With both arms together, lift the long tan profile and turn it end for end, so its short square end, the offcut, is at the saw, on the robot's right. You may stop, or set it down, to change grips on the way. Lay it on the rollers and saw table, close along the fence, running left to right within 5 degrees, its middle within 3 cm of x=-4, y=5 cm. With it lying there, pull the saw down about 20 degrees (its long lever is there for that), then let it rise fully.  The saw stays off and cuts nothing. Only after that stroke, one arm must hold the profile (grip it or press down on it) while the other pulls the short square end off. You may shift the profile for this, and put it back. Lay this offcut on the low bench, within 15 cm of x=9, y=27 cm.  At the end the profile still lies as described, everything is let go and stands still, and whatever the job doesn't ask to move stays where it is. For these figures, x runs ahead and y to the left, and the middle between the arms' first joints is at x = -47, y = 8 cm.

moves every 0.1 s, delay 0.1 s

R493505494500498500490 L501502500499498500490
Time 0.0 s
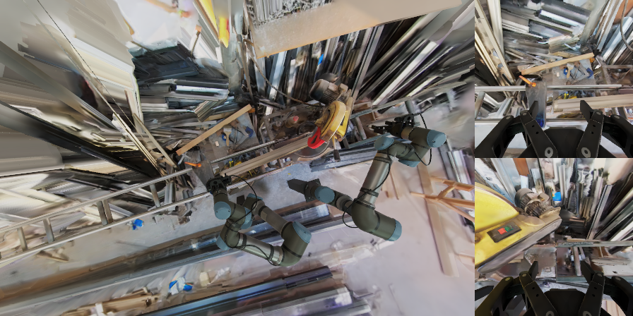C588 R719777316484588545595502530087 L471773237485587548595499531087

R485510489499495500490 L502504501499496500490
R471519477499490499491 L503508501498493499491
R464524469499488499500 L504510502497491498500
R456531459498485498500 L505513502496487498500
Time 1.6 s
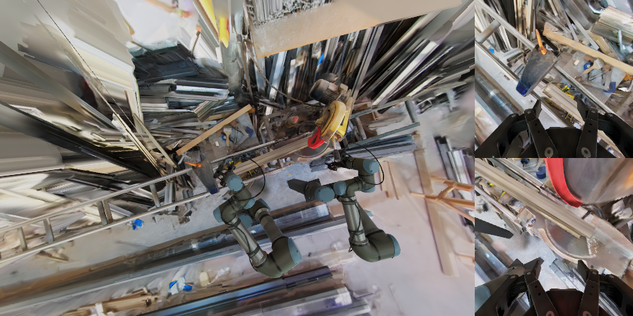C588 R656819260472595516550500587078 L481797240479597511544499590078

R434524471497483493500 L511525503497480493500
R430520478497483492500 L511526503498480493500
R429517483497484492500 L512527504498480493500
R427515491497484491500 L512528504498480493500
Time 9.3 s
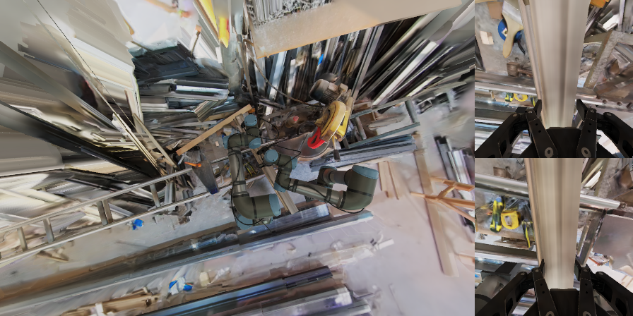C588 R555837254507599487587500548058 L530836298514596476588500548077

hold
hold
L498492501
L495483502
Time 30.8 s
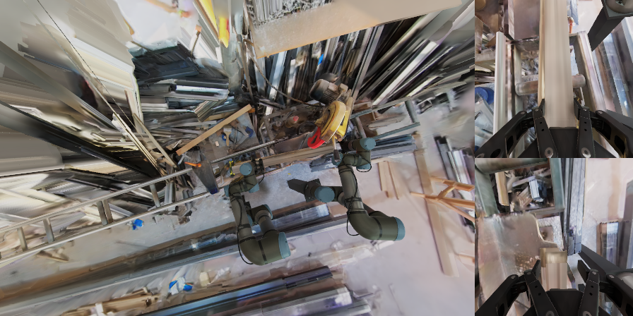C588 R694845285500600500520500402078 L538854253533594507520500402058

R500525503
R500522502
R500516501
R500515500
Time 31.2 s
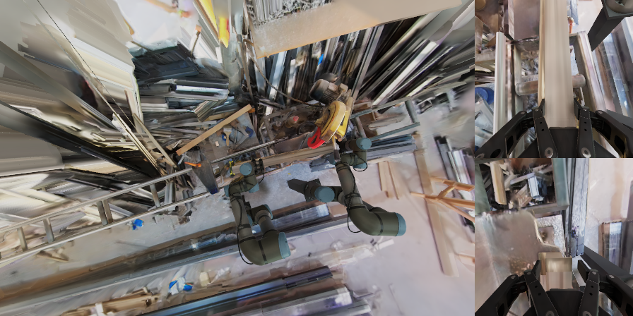C588 R694854286500600500520500402078 L538854253533594507520500402058

R500508500500500500460
R500504500500500500460
R500499500500500500460
R500498500500500500460
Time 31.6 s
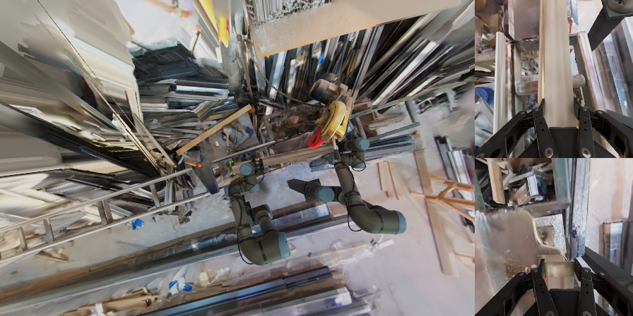C588 R694856286500600500520500402058 L538854253533594507520500402058

R500498500500500500460
R500498500500500500460
R500499500500500500460
hold
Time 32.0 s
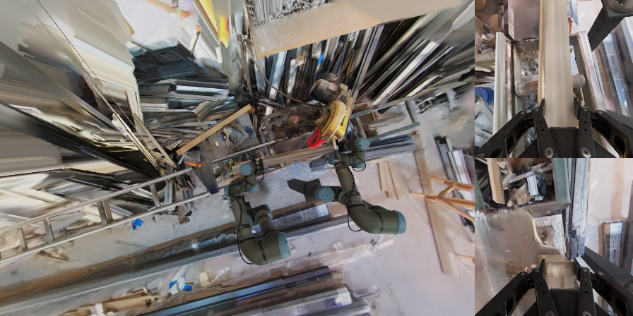C588 R694855286500600500520500402057 L538854253533594507520500402058

R501499501
R502499501
R504500501
R506501501
R510501502
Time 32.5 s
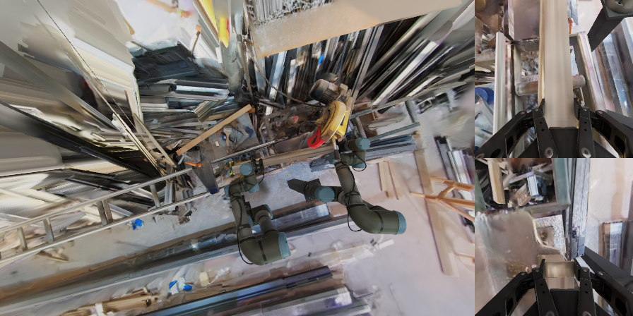C588 R695855286500600500520500402057 L538854253534594507520500402058

R513500503
R515499503
R516497503
R514492502
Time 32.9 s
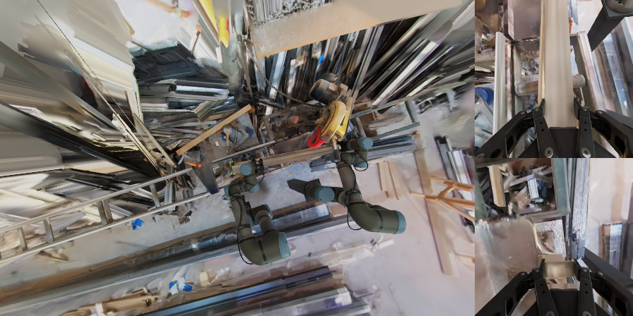C588 R700854287500600500520500402057 L538854253533594507520500402058

R512488502
R508485501
R505485501
R502490500
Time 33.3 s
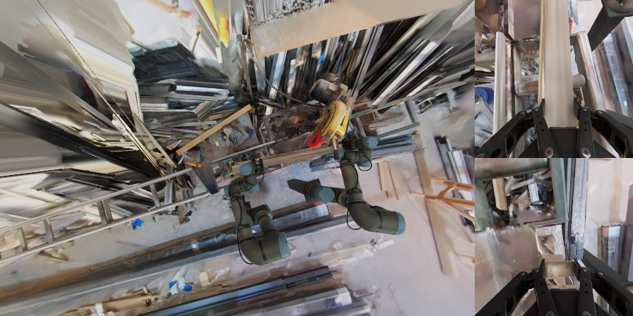C588 R703850288500600500520500402057 L538854253533594507520500402058

R501496500
hold
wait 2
R498492499 L495500501
R496483497 L490500502500499500490
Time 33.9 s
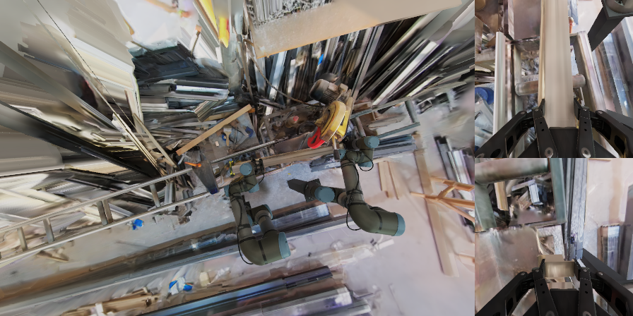C588 R703848287500600500520500402057 L538854253533594507520500402058

R483473489501499499490 L481499504499498500490
R471471481501498499490 L476499505499497500490
R456476471501497499490 L468499506500496500490
R450484465500496499490 L464500506500495500490
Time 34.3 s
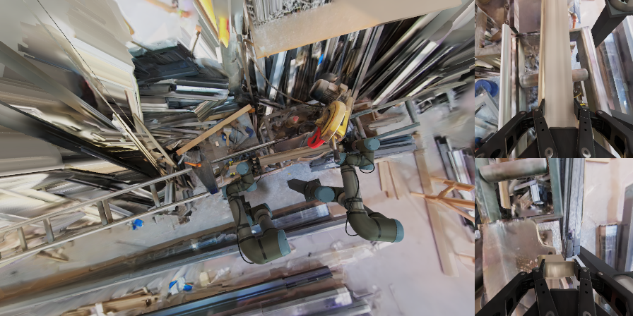C588 R694838282501600501522500403057 L530854254533594508523500403058

R444492462500496499490 L461500507500495500490
R443494463500496499490 L462500507500495500490
R443497464500497499490 L468501506500496500490
R443497464500497499490 L473502505500497500490
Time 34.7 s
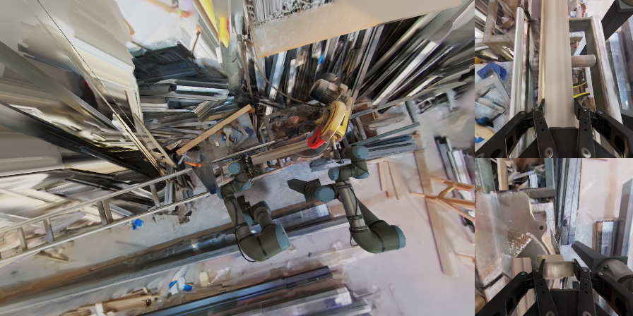C588 R676836270502600501527500404058 L518854256533594510529500404058

R442498465 L483503503
R441497466500498499490 L487503502500499500490
R441498467 L495502501500499500514
R441497467500498499490 L497502501500499500513
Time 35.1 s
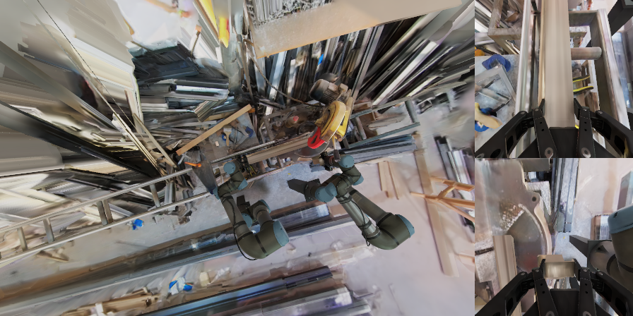C588 R652835256503600501530500404058 L511855257533594511531500405058

R440497469500499498490 L500501501500500500513
R440496470 L500501500500500500510
R439496472501499497490 L496492498
R438496472501499497490 L492483497500500499500
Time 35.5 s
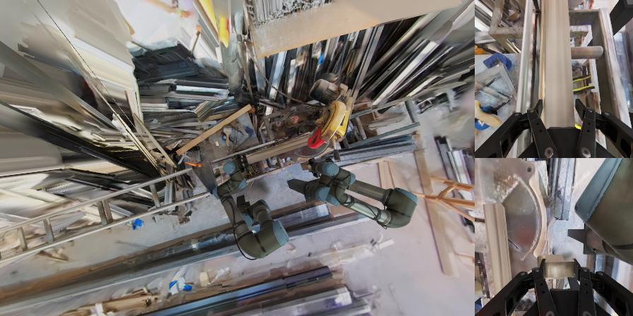C588 R633833246505600501531500405058 L511855258533594511532500405071

R437496473502500496490 L479469493502501495500
R437495474502500496490 L470463491503501490500
R437496475502500494490 L454458487505500484500
R437496476502500493490 L447458485506500481500
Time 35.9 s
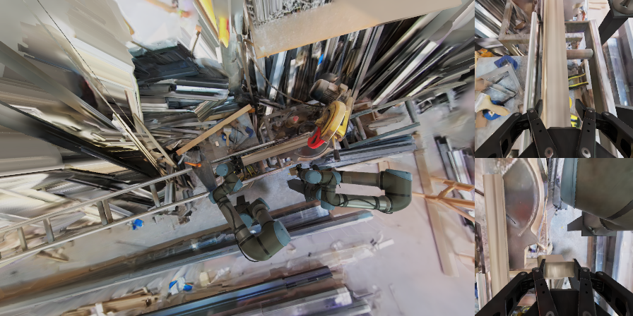C588 R608831235510599504531500405057 L501842254543589513531499405071

R437497477502500492490 L439460483508500478500
R437496478502500493490 L438464482508500477500
R436497480502500492490 L434469481508500476500
R435497481503500492490 L433472480508500477500
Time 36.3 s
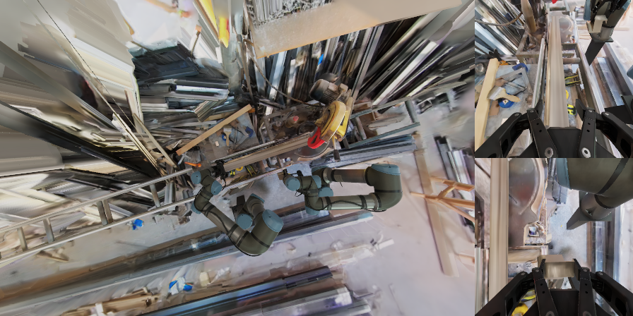C588 R588830228518598506531500405057 L482830249563575520531500405071

R435498483503500491490 L432476480508500477500
R435498484503500491490 L432478479507500478500
R434499488503500492490 L431481479507500478500
R433499490503500493490 L430483479507501479500
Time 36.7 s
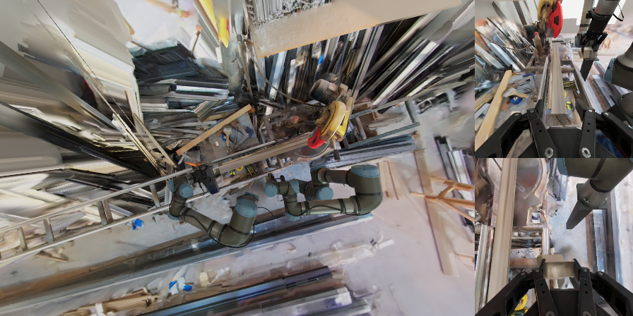C588 R561829222530595510531500405057 L454820240583549527531500405071

R433500496502500494490 L437488481506500482500
R433501500501500495490 L444491483505501485500
R434502510 L461495487503500490500
R435503516500500500490 L471497490503500493500
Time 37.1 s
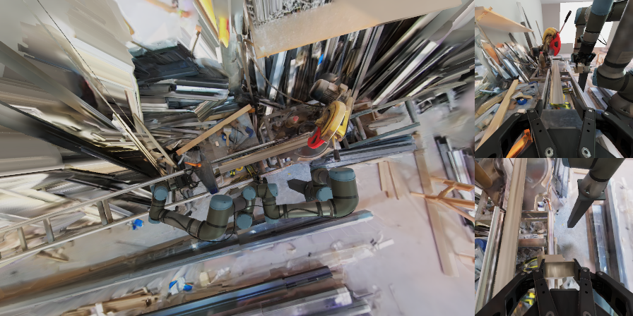C588 R537829221535593511531500405057 L433816234591529529531500405071

R439505527499500504490 L487499495501500497500
R442506534498499506490 L494500498
R447506543497498508490
R450506546497498509490
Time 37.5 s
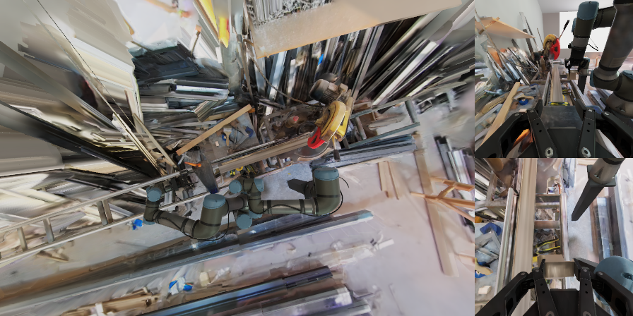C588 R515830233529595510532500405057 L430816233592526530531500405071

R454506550497497509490
R455506551497496509490
R457505553497495508490
R458506553496495508490
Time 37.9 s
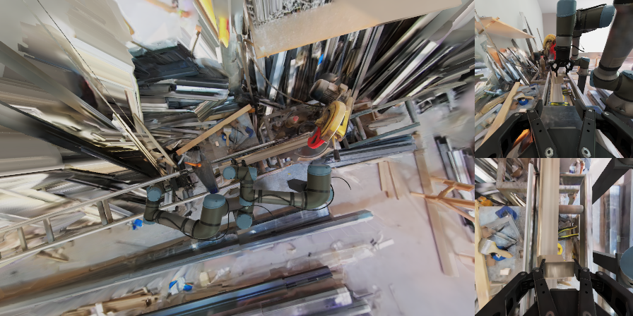C588 R501831249519598507536500407057 L430816233592526530531500405071

R459506554496494507490
R459507554496493507490
R460509554497492506490
R461511554497491506490
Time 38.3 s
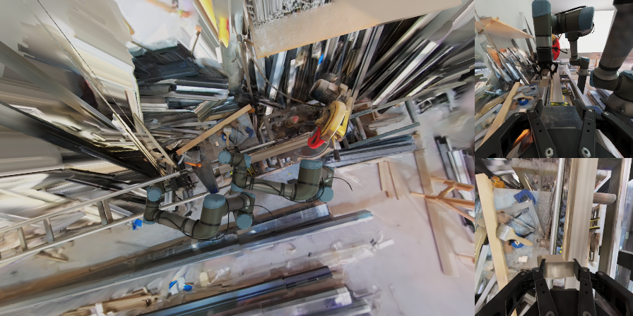C588 R484833271508600504544500410057 L430816233592526530531500405071

R463517554497490505490
R465521554497490505490
R472528547498490503490
R478532540498490502490
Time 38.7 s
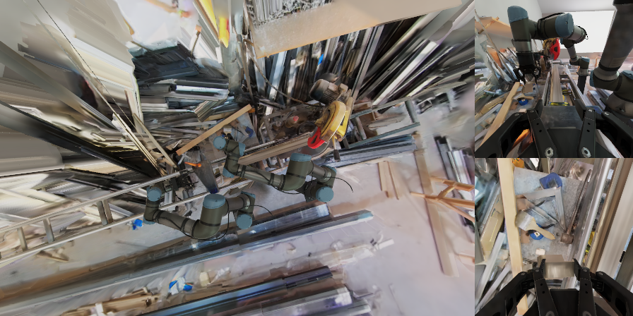C588 R472838288501600501554500416057 L430816233592526530531500405071

R488530525499492501490
R493525517499495500490
R498514506
R499508503
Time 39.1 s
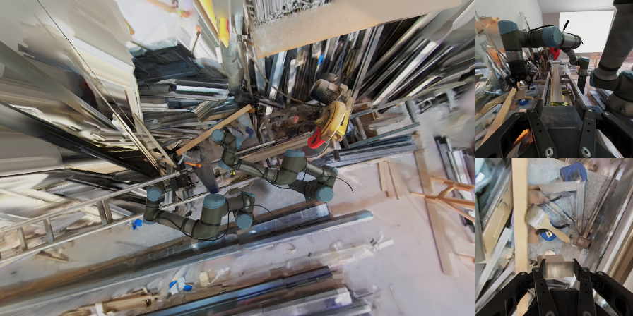C588 R468848298500600500561500421057 L430816233592526530531500405071

R500502499
R500502499
hold
R500502499
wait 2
R499502498500495500490
R499503497500490500490
R498505495500480500490
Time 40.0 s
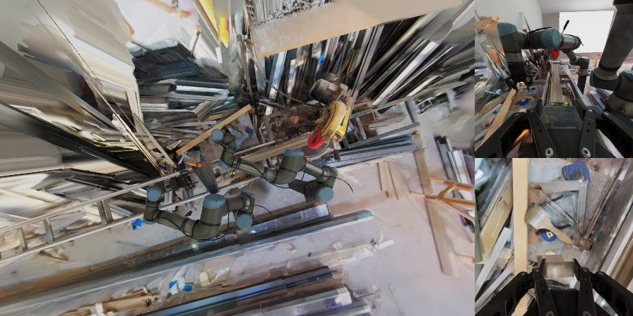C588 R467849297500600500564500423057 L430816233592526530531500405071

R498505494500474500490
R497506493500467500490
R497508492500465500490
R496509491500463500490
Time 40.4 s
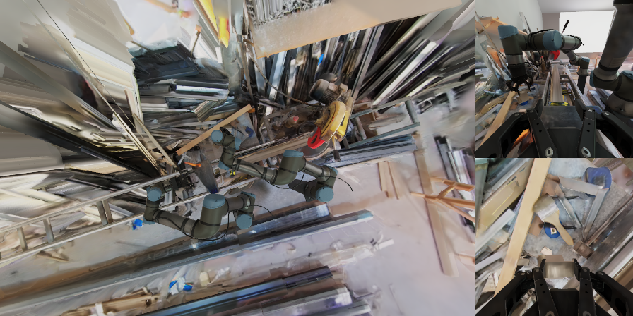C588 R467851295500600500588500453057 L430816233592526530531500405071

R496511491500463500490
R496512491500463500490
R497514491500463500490
R497516491500463500490
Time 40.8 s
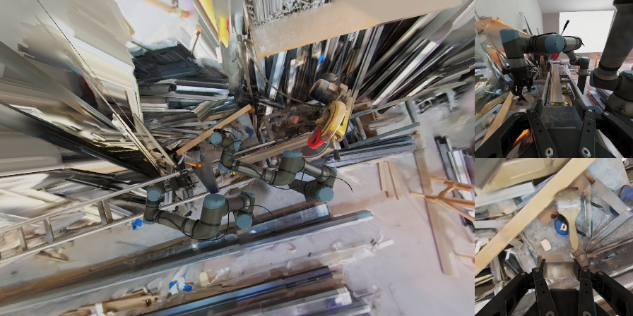C588 R465855292500600500600500498057 L430816233592526530531500405071

R497517491500463500490
R497521491500463500490
R497525491500463500490
R497533493500468500490
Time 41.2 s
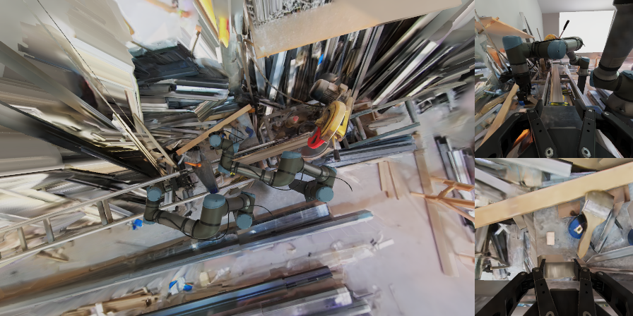C588 R464863288500600500590500544057 L430816233592526530531500405071

R498537494500474500490
R499534497500485500490
R500526498500492500490
R500518500
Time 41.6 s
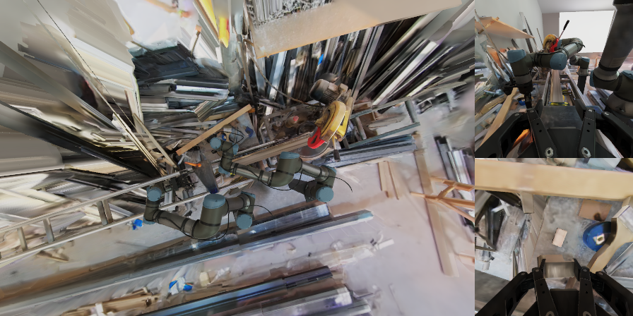C588 R463874287500600500577500564057 L430816233592526530531500405071

R500514500
R500508500500500500514
R500504500500500500511
R501501500500500500511
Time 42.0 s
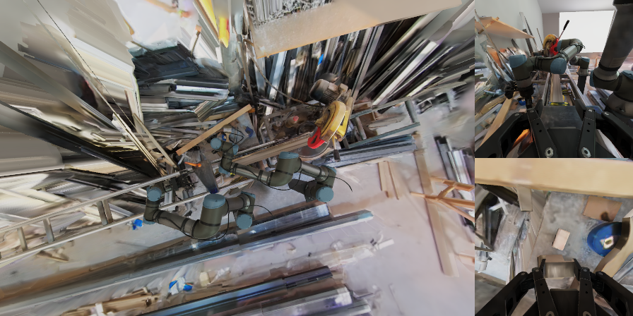C588 R463878287500600500577500564060 L430816233592526530531500405071

R500500500500500500506
hold
hold
hold
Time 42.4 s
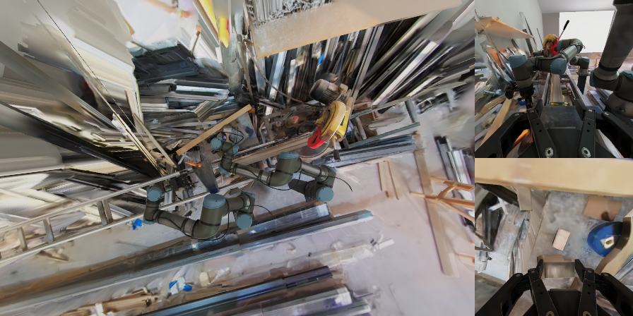C588 R463878287500600500577500564068 L430816233592526530531500405071

R500494500
R500487500
R500475500
R499465501
R499455501
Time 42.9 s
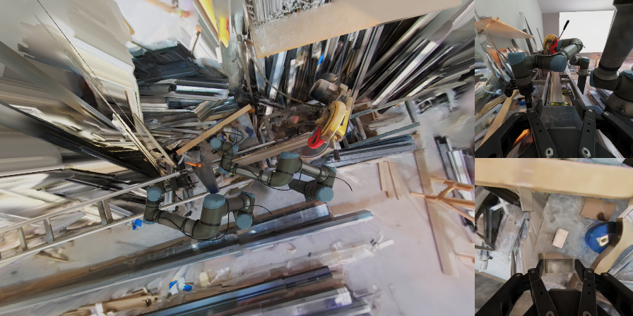C588 R464873287500600500577500564068 L430816233592526530531500405071

R499451501
R500453500
R500459500
R500470500
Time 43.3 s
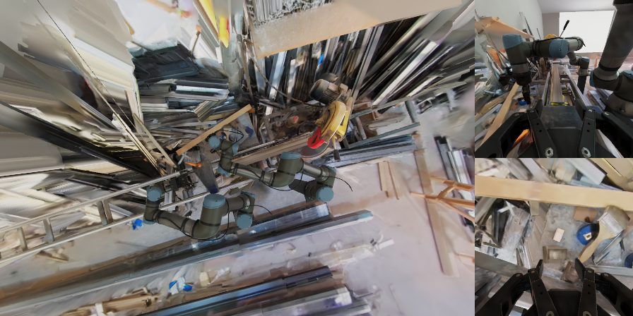C588 R464856287500600500577500564068 L430816233592526530531500405071

R499477501
R500488501
R499493500
hold
